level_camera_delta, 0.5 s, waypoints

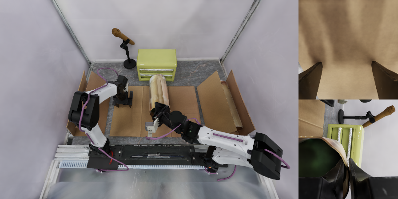R 15 649 330, -72 25 65, -9 -96 27, 9. L -202 836 426, 1 98 19, 100 -1 -5, 80. Camera 853, -3 87 49, 100 3 0

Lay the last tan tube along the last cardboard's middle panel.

R489555451524495495491 L499506496498499500501
